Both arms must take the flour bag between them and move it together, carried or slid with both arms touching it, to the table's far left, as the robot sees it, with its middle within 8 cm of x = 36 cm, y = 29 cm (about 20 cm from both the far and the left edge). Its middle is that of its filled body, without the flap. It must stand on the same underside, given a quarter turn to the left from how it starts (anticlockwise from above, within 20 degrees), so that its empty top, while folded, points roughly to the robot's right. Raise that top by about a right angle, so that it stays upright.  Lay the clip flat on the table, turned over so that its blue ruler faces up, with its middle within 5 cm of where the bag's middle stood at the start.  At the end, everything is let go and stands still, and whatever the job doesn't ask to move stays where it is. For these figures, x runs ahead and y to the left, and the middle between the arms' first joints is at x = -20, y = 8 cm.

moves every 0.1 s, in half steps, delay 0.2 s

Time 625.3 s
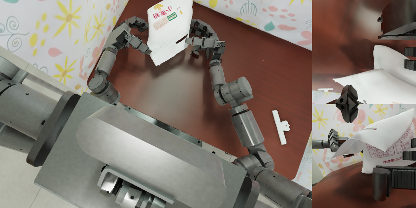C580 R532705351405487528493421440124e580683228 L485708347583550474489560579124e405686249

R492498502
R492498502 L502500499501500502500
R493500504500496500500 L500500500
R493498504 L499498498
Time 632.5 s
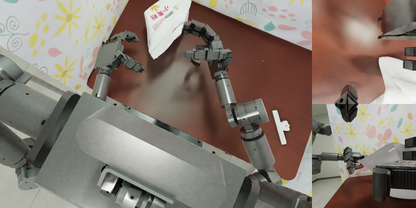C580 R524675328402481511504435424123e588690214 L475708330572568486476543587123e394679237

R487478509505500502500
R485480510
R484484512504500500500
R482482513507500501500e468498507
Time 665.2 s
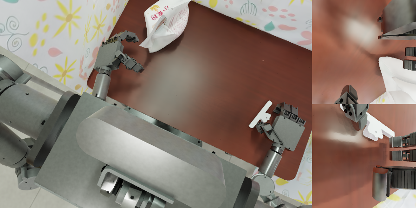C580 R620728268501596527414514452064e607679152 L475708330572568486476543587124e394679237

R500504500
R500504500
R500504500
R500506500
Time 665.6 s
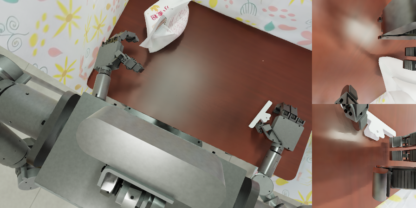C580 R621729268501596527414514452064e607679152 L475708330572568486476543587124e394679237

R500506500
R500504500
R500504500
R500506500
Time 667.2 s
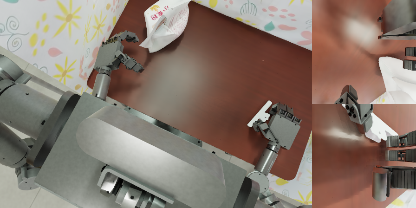C580 R619731270500596528413514452039e605681154 L475708330572568486476543587124e394679237

R500500500500500500495
hold
hold
hold
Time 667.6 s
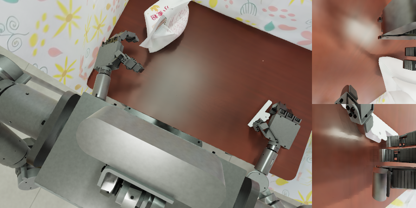C580 R619731270500596528413514452028e605681154 L475708330572568486476543587124e394679237

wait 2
R498476501
R498450501
R496444500
R496444500
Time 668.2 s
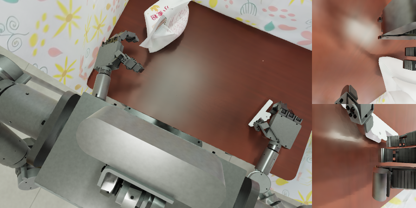C580 R618726271500596528413514452027e605680153 L475708330572568486476543587124e394679237

R498468501
R498492501
hold
hold
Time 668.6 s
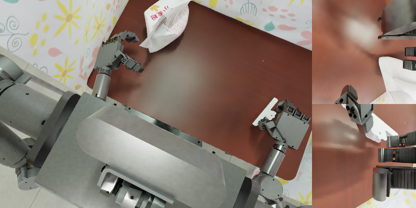C580 R618719271500596528413514452027e606679151 L475708330572568486476543587124e394679237

hold
R500502500e499502503
R500504504496500497500e499506507
R500506513495500494500e500512518
R497506521492500493500e500516527
R494508525488500490500e499520534
R491508531488500488500e498522541
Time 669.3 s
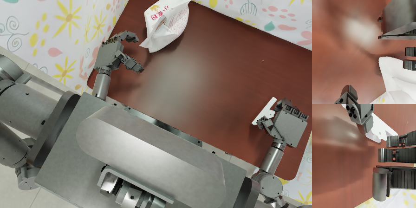C580 R618720273505597523414516451027e606681154 L475708330572568486476543587124e394679237

R487504537487498486500e499524547
R484500544487496486500e499524552
R479498548486494485500e500522558
R476492552484490481500e500520563
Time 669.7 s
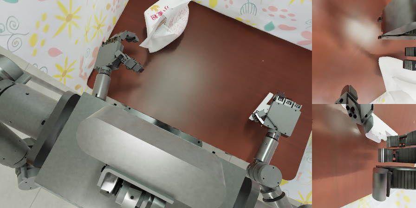C580 R615722280515598512417519448027e606685164 L475708330572568486476543587124e394679237

R471486554484488481500e501518566
R467480556486486480500e500514569
R467476556487484478500e500510569
R466470557487484478500e500508569
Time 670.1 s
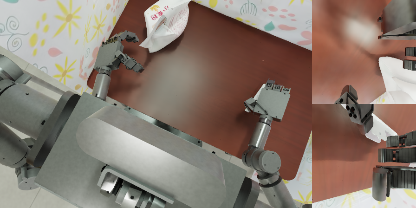C580 R610719291530595502425525438027e606689177 L475708330572568486476543587124e394679237

R464466553489484477500e500504567
R464464549489484478500e500500560
R468466544492484479500e501498553
R472468538494484483500e502496546
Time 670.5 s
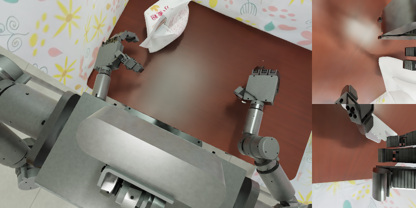C580 R603712302548588497439531427027e606690191 L475708330572568486476543587124e394679237

R477472529495488485500e502496537
R482478522497492488500e501496529
R489488514499496494500e499498516
R495496504e500500504
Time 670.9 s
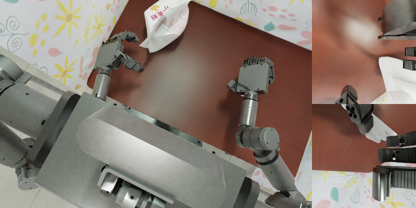C580 R598706308558581499450535420027e606690199 L475708330572568486476543587124e394679237

hold
hold
hold
hold
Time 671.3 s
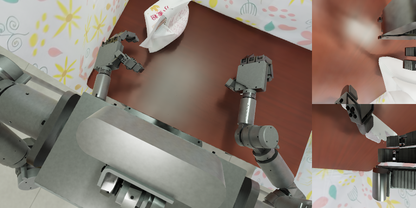C580 R597706309559581499451535420027e605690201 L475708330572568486476543587124e394679237

R501502506498500496500e497500504
R503508519497498488500e486502513
R503514534492498479500e469506524
R501518548489498472500e453506536
R496522560485494469500e442504546
R487524569481492467500e433498553
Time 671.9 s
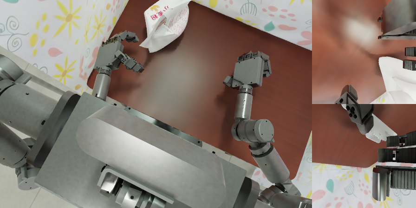C580 R598709316571570495458537417027e599690206 L475708330572568486476543587124e394679237

R474530569478490469500e428492558
R460530569478486473500e427486556
R447530564480484477500e430482552
R439526557482482482500e437478549
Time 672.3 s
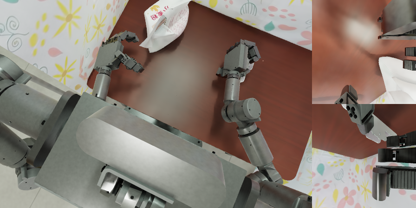C580 R593715330587549492474532409027e586689216 L475708330572568486476543587124e394679237

R441520547485484487500e446478540
R448514535489486492500e460480531
R465506519493492495500e477488516
R487502506e490494507
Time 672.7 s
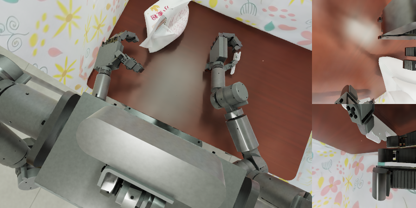C580 R582720340593537498489523403027e575685224 L475708330572568486476543587124e394679237

hold
hold
hold
hold
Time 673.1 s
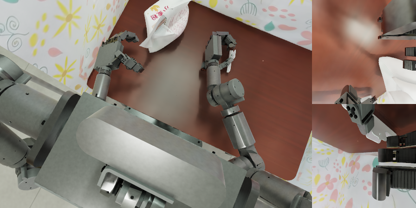C580 R580720341593537499490522403027e573684226 L475708330572568486476543587124e394679237

R500502500
R500504500
R500504500
R500504500
R500504500
R498504501
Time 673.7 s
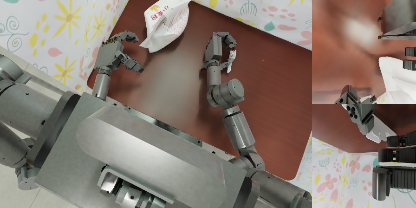C580 R580721341593536498490521403027e572684226 L475708330572568486476543587124e394679237

R498506501
R500506500
R500504500
R500504500
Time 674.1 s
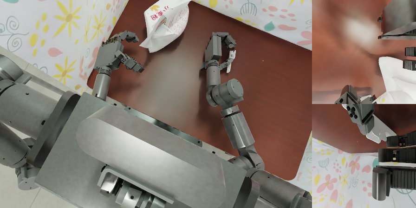C580 R580721341593536499490522403027e572684226 L475708330572568486476543587124e394679237

R500506500
R500500500
R500500500
hold
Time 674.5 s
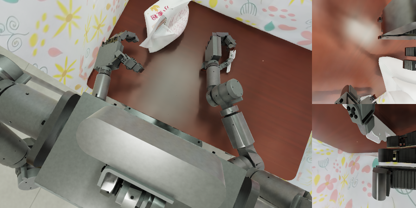C580 R580722341593536499490522403027e572684226 L475708330572568486476543587124e394679237

hold
R500500500500500500513
R500500500500500500513
hold
hold
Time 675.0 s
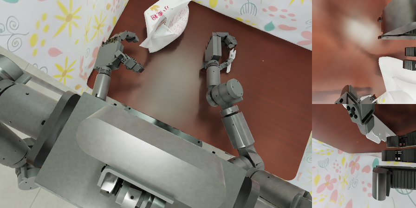C580 R580722341593536499490522403037e572684226 L475708330572568486476543587124e394679237

hold
hold
hold
R500500500500500500517
R500500500500500500517
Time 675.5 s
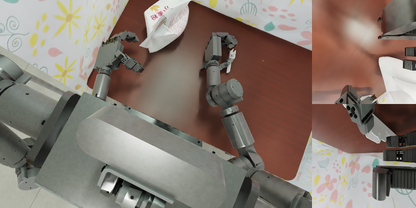C580 R580722341593536499490522403035e572684226 L475708330572568486476543587124e394679237

R500500500500500500506
hold
hold
hold
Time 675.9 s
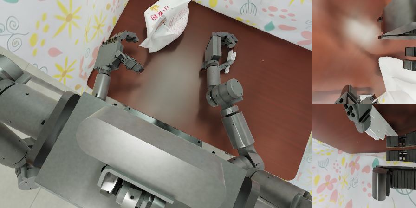C580 R580722341593536499490522403047e572684226 L475708330572568486476543587124e394679237

R500500500500500500517
R500500500500500500517
R500486500500500500523
R500472500500500500517
R500484500500500500507
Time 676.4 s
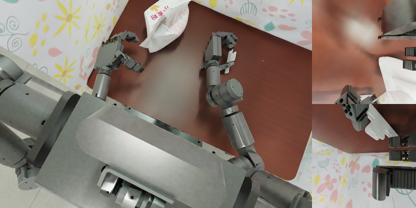C580 R580721341593537498490521403071e572684226 L475708330572568486476543587124e394679237

hold
hold
hold
hold
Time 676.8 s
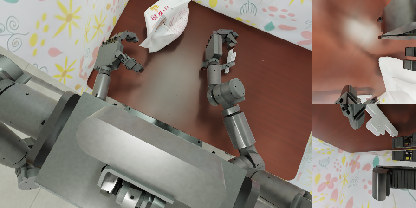C580 R580719341593537499490522403077e572684226 L475708330572568486476543587124e394679237

R501496493504508509510
R502492486507514519510
R504490480509516522514
R503490479511520526512
R503490479511522526516
R503490479511520526512
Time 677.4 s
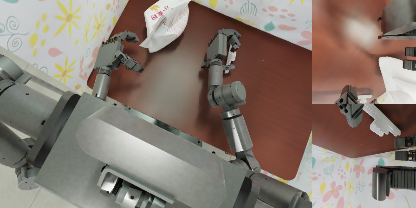C580 R580717338585552491474525407094e568685223 L475708330572568486476543587124e394679237

R502490477511520526515e488504486
R502490477511520526512e492504488
R506490479511520523513
R506492479511520526510
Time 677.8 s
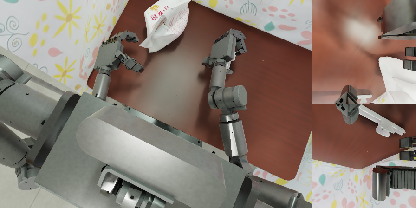C580 R580714333570569484455526415113e563685219 L475708330572568486476543587124e394679237

R507498479512514530505e508510480
R508504480513508531500e525518474
R511504481512506530500
R510506479513508531500
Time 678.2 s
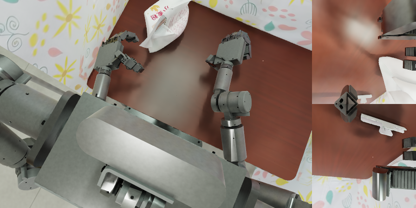C580 R582714329551585484440521423121e562687215 L475708330572568486476543587124e394679237

R508506480513508531500
R508508480513508531500
R506510481513506531500
R506514481513506531500e515510466
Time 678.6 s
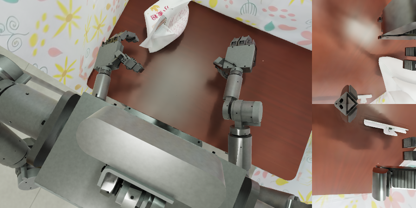C580 R584715325528596491432513428121e564690208 L475708330572568486476543587124e394679237

R505516482514506533500
R504518480513506531500
R504518480513506531500
R502518481513506531500
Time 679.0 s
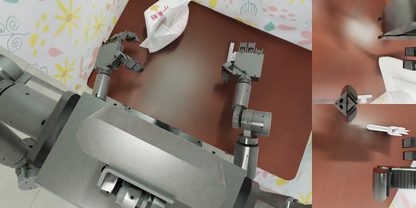C580 R585718321503600501426503432121e566691201 L475708330572568486476543587124e394679237

R498518483513506527500
R497518484512506525500
R487516491505504515500
R479514497
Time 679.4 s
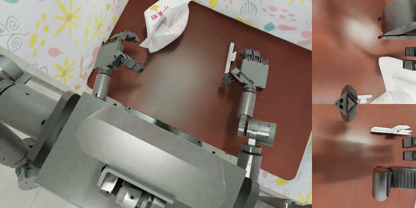C580 R585722317481598511424493436122e564692195 L475708330572568486476543587124e394679237

R474510502
R475500503
R475492503
R483494502
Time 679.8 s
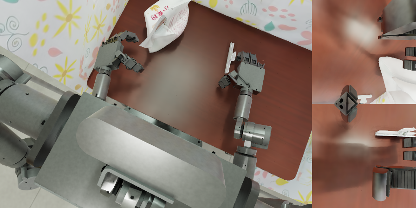C580 R580724317480597511423491436122e559690194 L475708330572568486476543587124e394679237

R482494504501500502500
R477492507
R484494503
R484492503
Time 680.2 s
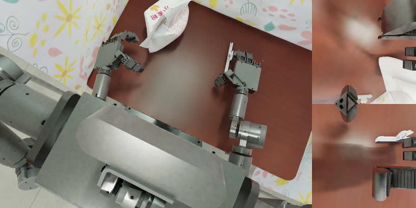C580 R576722318479597512423491436122e555689195 L475708330572568486476543587124e394679237

R478490504
R482492504
R484482503501502502500
R479468503e496500502
